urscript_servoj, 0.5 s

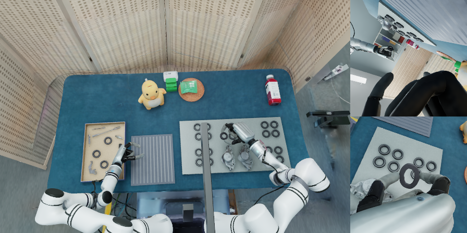R joints 38 -71 -5 -83 -86 65 30, 399 -212 156, -1 66 -75, 95 24 20, 36, tips 23 97 116, 18 129 142, -2 80 88, -16 86 79, -35 85 78. L joints -26 -69 -6 -114 48 52 -26, 347 208 126, 31 -93 -17, 78 36 -52, 54, tips -8 84 128, 4 128 154, 10 74 84, 22 85 73, 39 88 65. Camera 58 49 1342, 36 -2 -93, -4 -100 0
servoj([0.6582, -1.2427, -0.0826, -1.4486, -1.5057, 1.1395, 0.5322]) # right
rq_move(167) # right
set_thumb([0.023, 0.097, 0.116]) # right
set_index([0.018, 0.129, 0.142]) # right
set_middle([-0.002, 0.080, 0.088]) # right
set_ring([-0.016, 0.086, 0.079]) # right
set_little([-0.035, 0.085, 0.078]) # right
servoj([-0.4475, -1.2027, -0.1087, -1.9845, 0.8373, 0.9147, -0.4606]) # left
rq_move(121) # left
set_thumb([-0.008, 0.084, 0.128]) # left
set_index([0.004, 0.128, 0.154]) # left
set_middle([0.010, 0.074, 0.084]) # left
set_ring([0.022, 0.085, 0.073]) # left
set_little([0.039, 0.088, 0.065]) # left

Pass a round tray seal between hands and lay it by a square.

servoj([0.7251, -1.1623, -0.0751, -1.4899, -0.8915, 0.8663, 0.0464]) # right
rq_move(172) # right
servoj([-0.4416, -1.2233, 0.1398, -1.9831, 0.8122, 1.3217, 0.2230]) # left
rq_move(103) # left
set_thumb([-0.008, 0.085, 0.128]) # left
set_index([0.004, 0.127, 0.154]) # left
